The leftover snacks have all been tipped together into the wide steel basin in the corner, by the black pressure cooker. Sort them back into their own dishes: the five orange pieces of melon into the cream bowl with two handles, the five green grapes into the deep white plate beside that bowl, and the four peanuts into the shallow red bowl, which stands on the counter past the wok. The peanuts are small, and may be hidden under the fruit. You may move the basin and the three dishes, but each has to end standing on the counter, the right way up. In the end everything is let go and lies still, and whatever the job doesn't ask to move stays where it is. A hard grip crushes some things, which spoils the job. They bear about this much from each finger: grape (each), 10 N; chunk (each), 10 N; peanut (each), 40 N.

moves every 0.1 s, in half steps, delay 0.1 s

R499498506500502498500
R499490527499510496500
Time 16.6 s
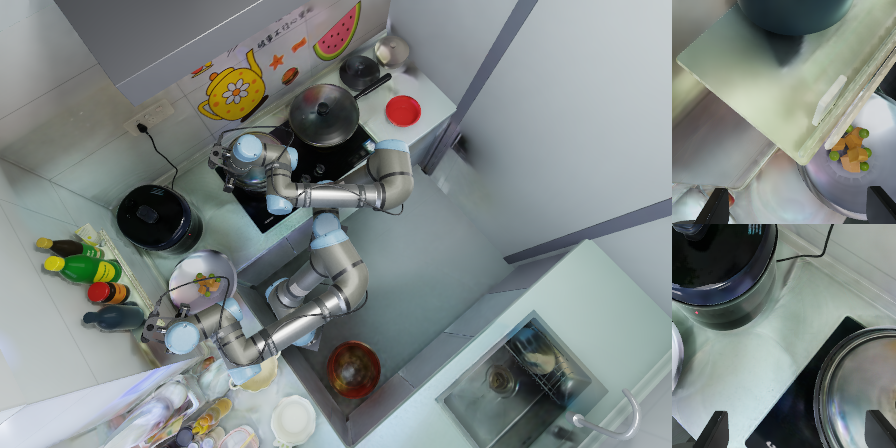C574 R400797377453588510521500598087 L367795245452587509521502598087

R499478555496522493500
R501466586494536489500
R505460615491546486500
R514458640489554484500
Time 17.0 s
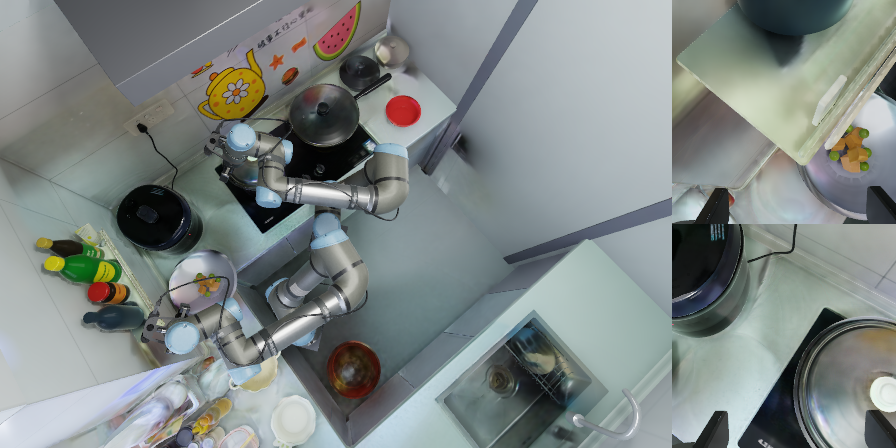C574 R400792391462591516540501592087 L367795245452587509521502598087

R528460664486560482500
R543464681484566483500
R563470695482570483500
R586478701478572484500
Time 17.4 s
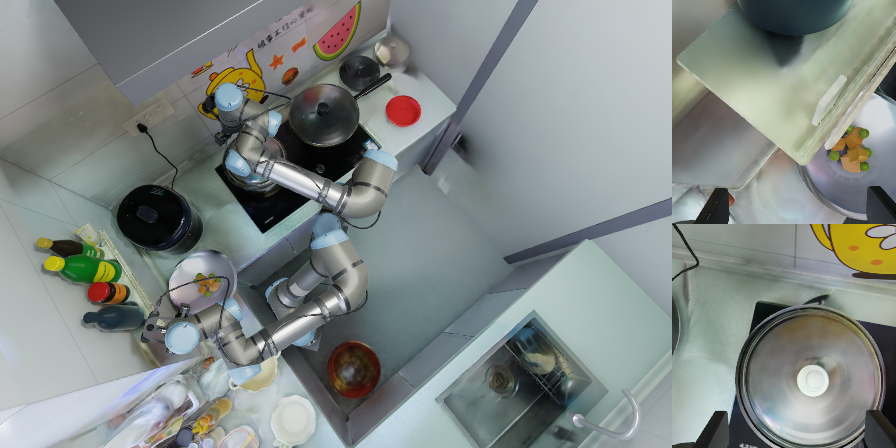C574 R407785424480596519574502568087 L367795245452587509521502598087

R609488700479574486500
R629496692477572488500
R642504675480568490500
R648510653480560492500
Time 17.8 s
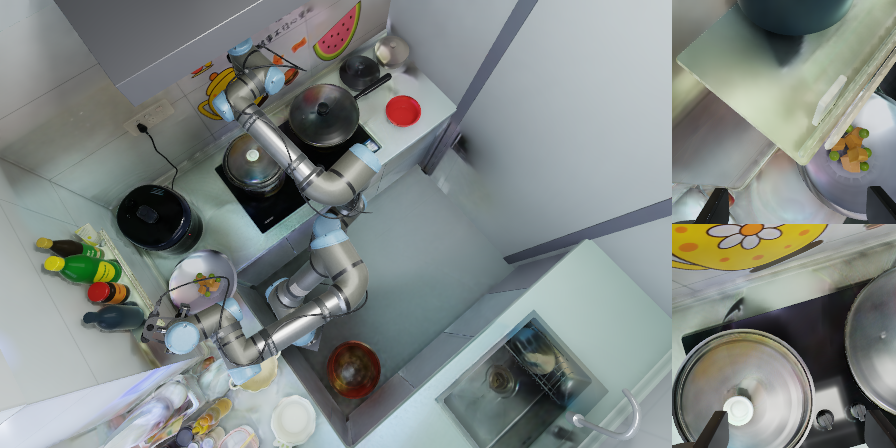C574 R430783460495599511596502527087 L367795245452587509521502598087

R643516628482554493500
R629516600485544495500
R602514571487534498500
R563510540494520499500
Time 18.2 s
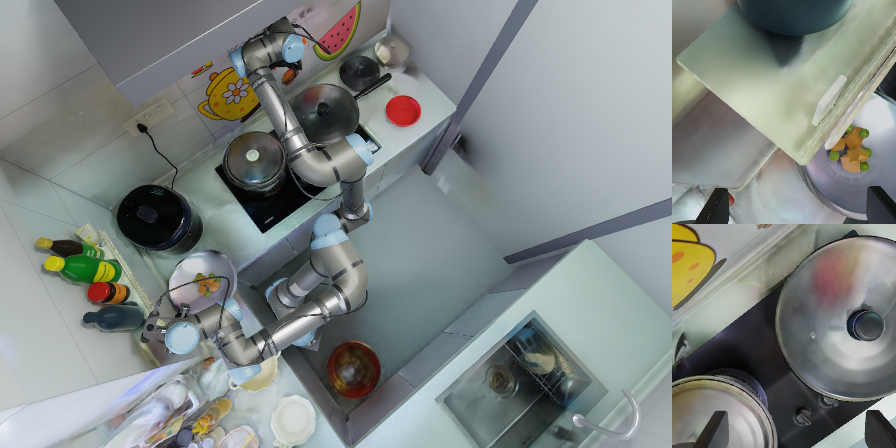C574 R454786479500600501600500497087 L367795245452587509521502598087

R528506517496510501500
R505502503
hold
hold
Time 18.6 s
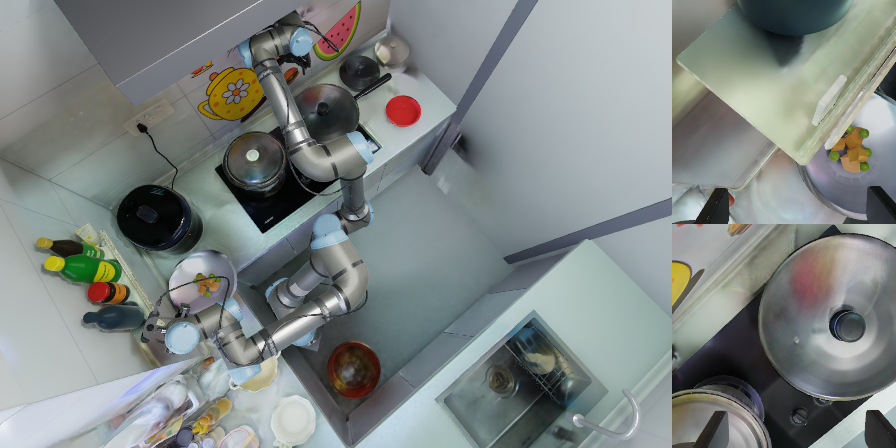C574 R458787481500600500600500493087 L367795245452587509521502598087

hold
R508506509500502500500
R535526530500512502500
R576556560503524504500
R622590585504538507500
R665616597504548509500
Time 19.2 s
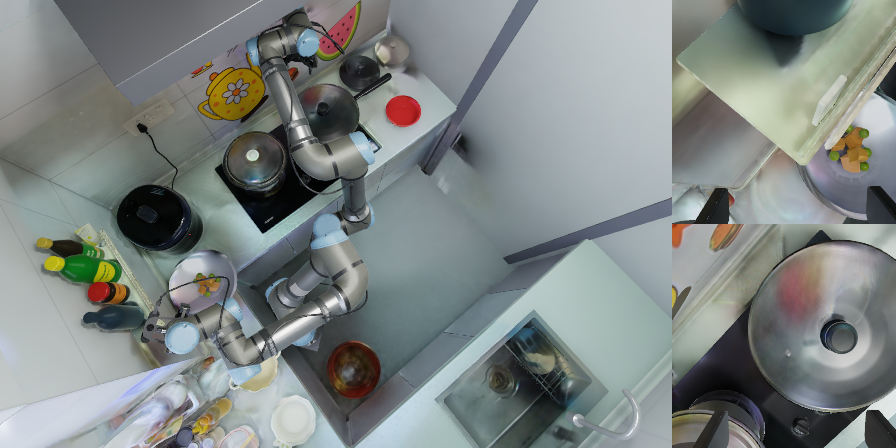C574 R469795491498600501598503480087 L367795245452587509521502598087

R709636594504556511500
R747652578506562511500
R668602541504540507500
R682608522506544509500
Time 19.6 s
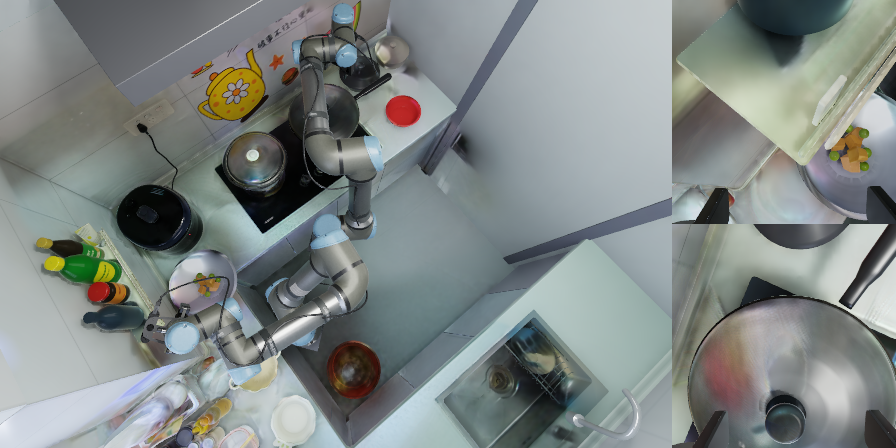C574 R509820505492599507584510447087 L367795245452587509521502598087

R721626502506550509500
R696610499506544507500
R687604474506542507500
R706616451508546509500
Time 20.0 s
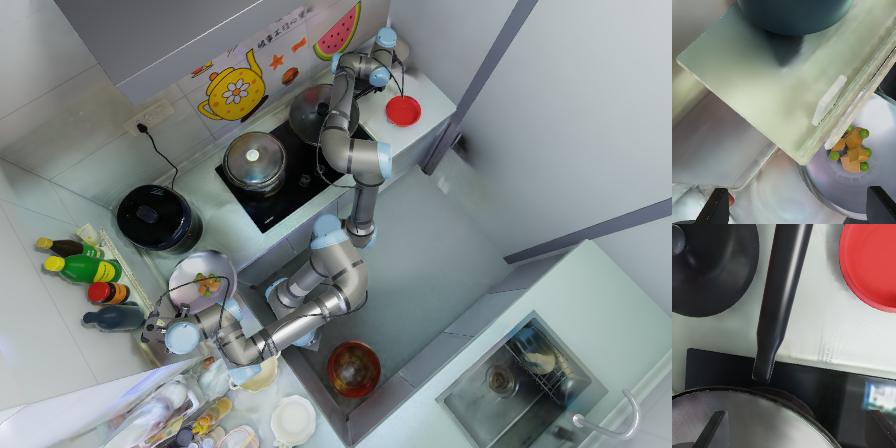C574 R540837505490599513569516429087 L367795245452587509521502598087

R682602450506540507500
R657590439507536505500
R656590423507538505500
R689608398507546507500
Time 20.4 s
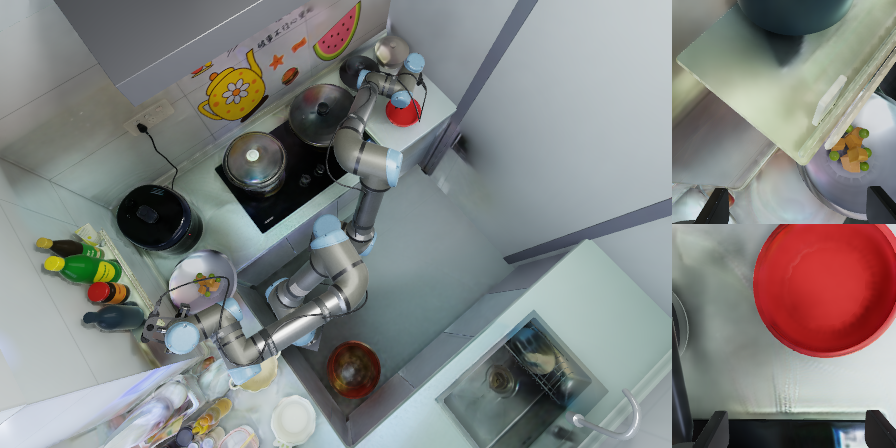C574 R576858493491597521545523413087 L367795245452587509521502598087

R634580415505532505500
R580550443504520501500
R533522473502508500500
R507508493
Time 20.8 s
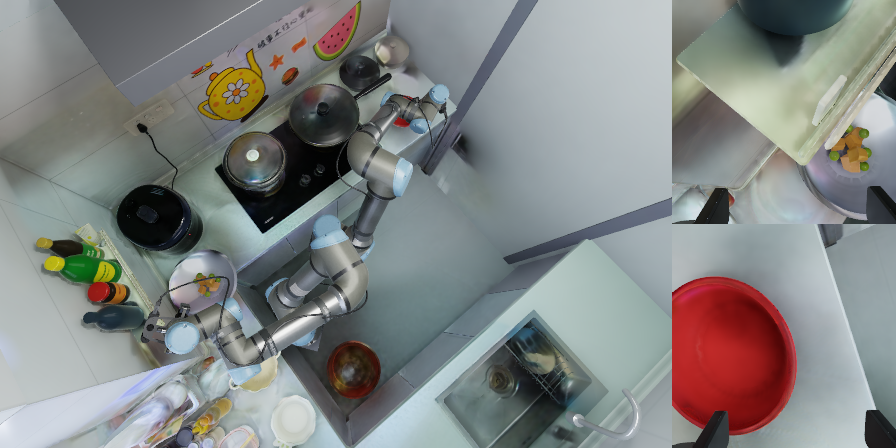C574 R594869481492597525530526408087 L367795245452587509521502598087

hold
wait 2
R502544520
R498626551
R496658562
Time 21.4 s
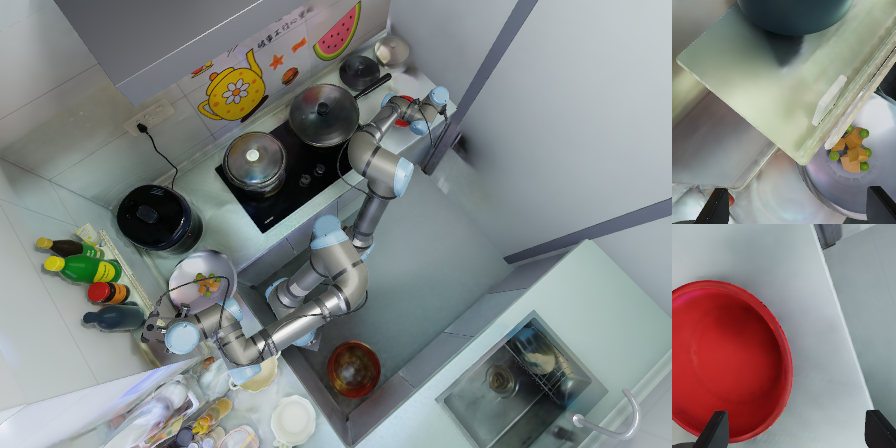C574 R595877485492597524530526408087 L367795245452587509521502598087

R495602538
R498530509
hold
hold
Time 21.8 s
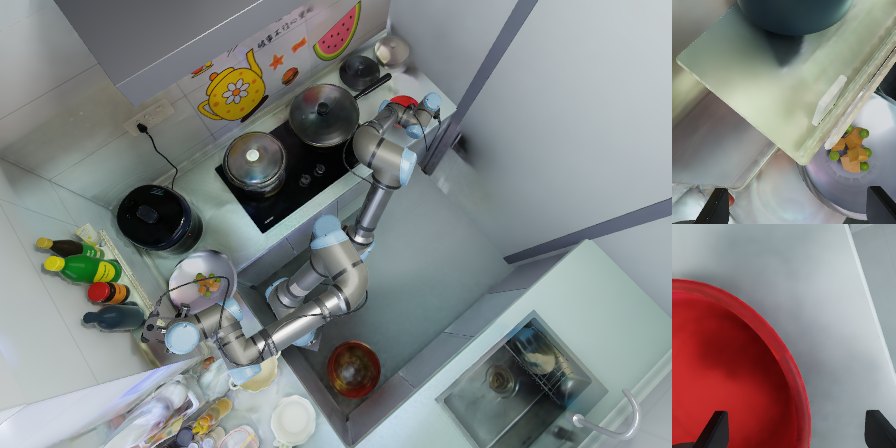C574 R594890489492597524530525408087 L367795245452587509521502598087

hold
R500498500500502500460
R500498500500502500460
R500498500500500500460
R500498502500500500460
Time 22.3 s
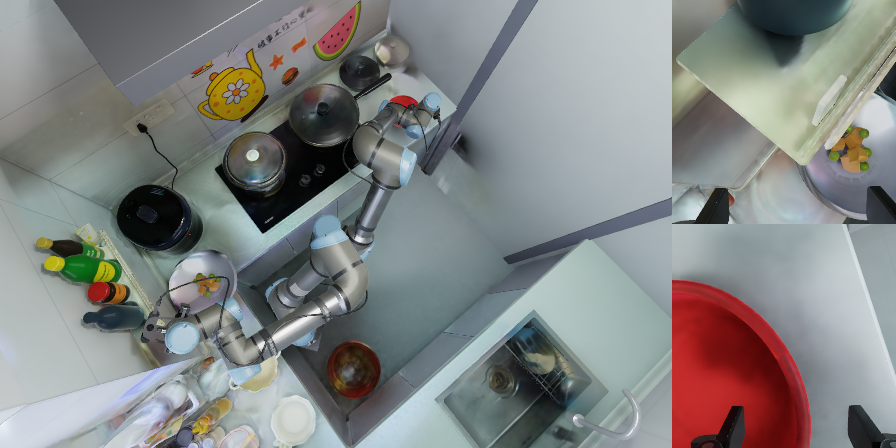C574 R594890489492597524530525408053 L367795245452587509521502598087

R500500500500500500460
R500498502500500500460
R500500500500500500467
R500500500500500500483
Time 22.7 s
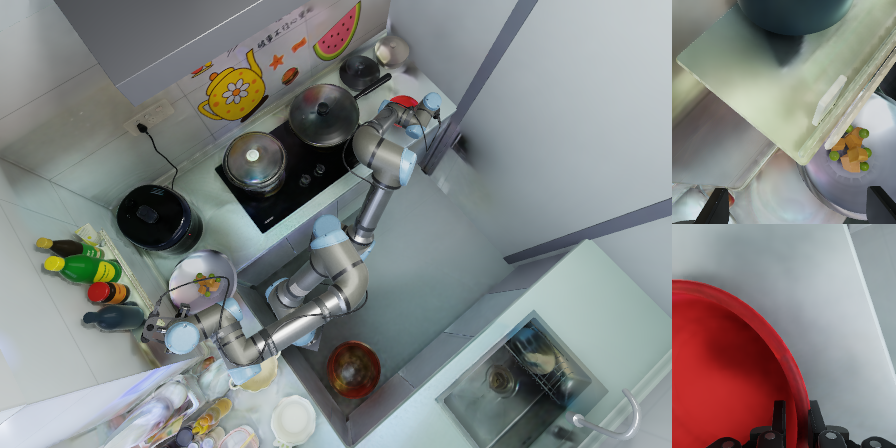C574 R594890489492597524530525408009 L367795245452587509521502598087

R500500500500500500491
R500500500500500500491
R500500500500500500491
hold
R502478498
R503456495
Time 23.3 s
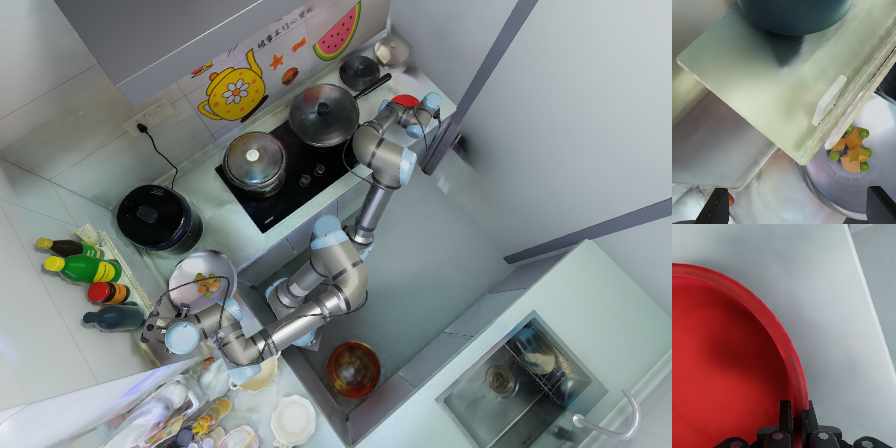C574 R594889489492597524530525408009 L367795245452587509521502598087

R505438495
R505438495
R505416485502488500491
R503394473502476500491
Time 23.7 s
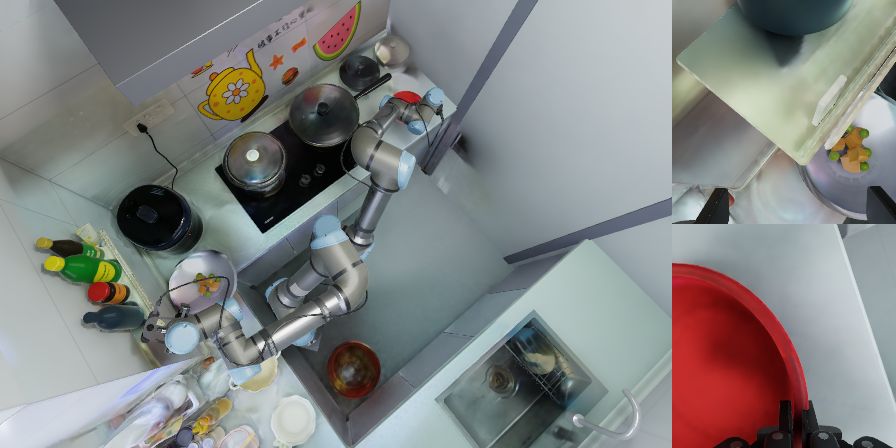C574 R594878488492597524531525408009 L367795245452587509521502598087

R503376465502468500491
R503378465500468500491
R503378465500468500491
R503378465500468500491
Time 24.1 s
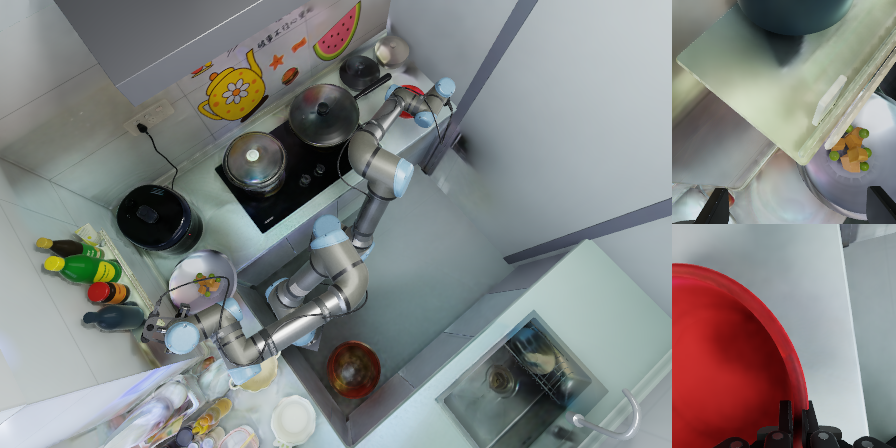C574 R595855481487597522550526417009 L367795245452587509521502598087

R467400478500472500491
R431422490502474500491
R402438500502476502491
R403440497500476502491
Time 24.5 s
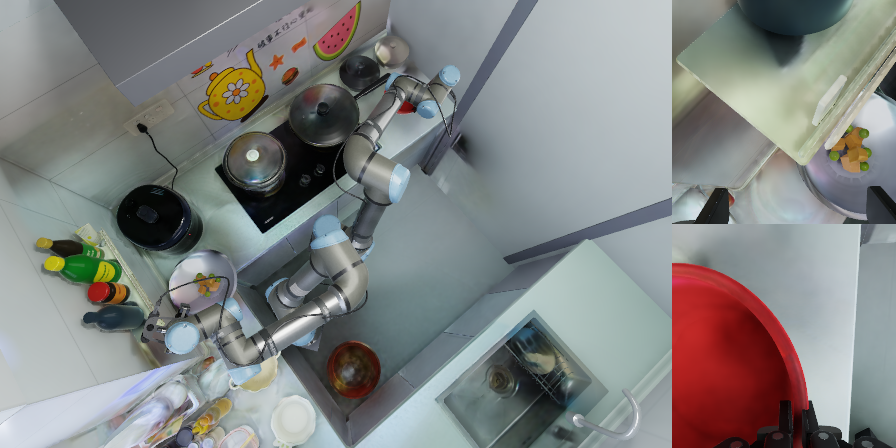C574 R585839478483597520563526427009 L367795245452587509521502598087

R404440499500478500491
R403440497500476500491
R403440497500476500491
R405440497500476500491
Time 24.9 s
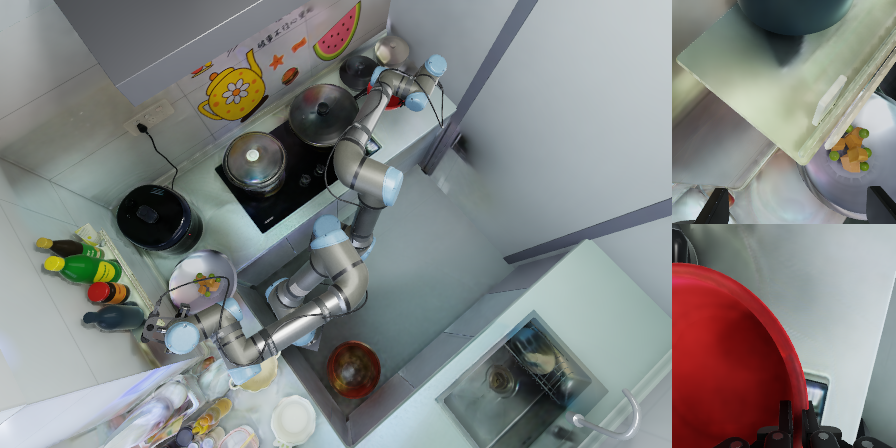C574 R567828478480596517573526437009 L367795245452587509521502598087

R404438499500478500491
R405438497500476500491
R405438497500476500491
R405438497502476500491
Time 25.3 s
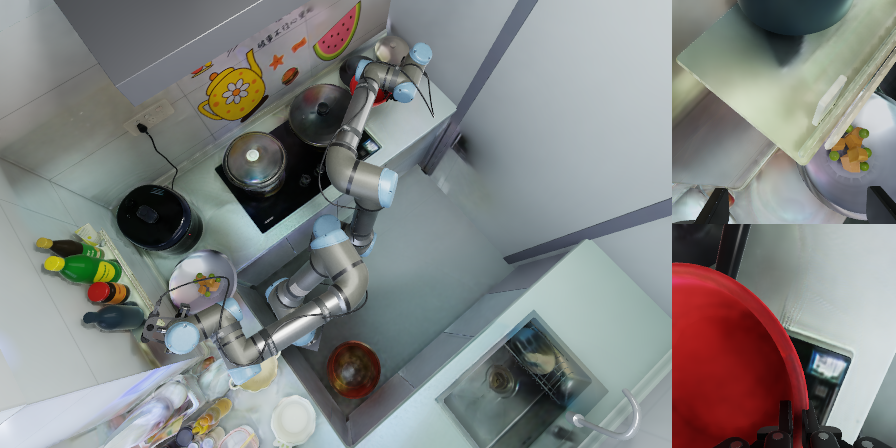C574 R549817477478597513582526449009 L367795245452587509521502598087

R439460500502486500491
R474482501
hold
hold
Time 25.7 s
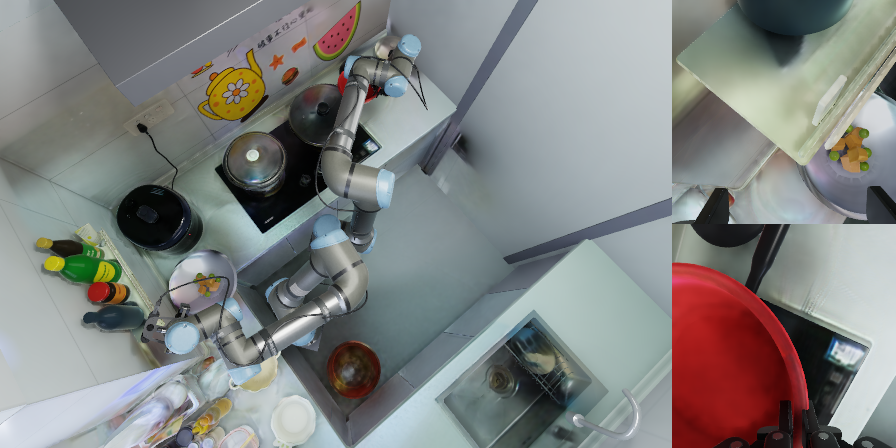C574 R542812477477596513585526455009 L367795245452587509521502598087

R490498502500498500491
R463500508500494500491
R421502514500486500491
R377504517500476500491
R339504513500468500491
R307504503500462500491
